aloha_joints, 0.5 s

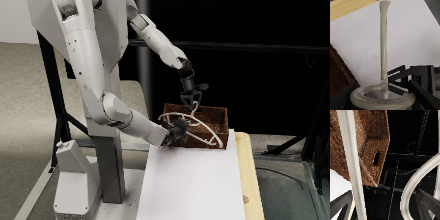R joints -21 -35 80 67 54 4 -31, 450 -28 201, 55 80 -26, 15 21 96, 79. L joints 20 36 -59 -96 65 40 -13, 477 4 314, 29 -52 -80, -55 -78 31, 63. Torso joints -30. Base. Camera 463 -1437 1277, -8 82 -56, 100 9 0
[0.351, 0.635, -1.029, -1.673, 1.143, 0.694, -0.221, 0.70, -0.373, -0.605, 1.396, 1.164, 0.941, 0.075, -0.549, 0.88, -0.030, 0.000, 0.000, 0.000]

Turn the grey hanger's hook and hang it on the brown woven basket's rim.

[0.325, 0.660, -0.999, -1.708, 1.169, 0.699, -0.326, 0.62, -0.368, -0.639, 1.395, 1.204, 0.941, 0.072, -0.551, 0.90, -0.030, 0.000, 0.000, 0.000]
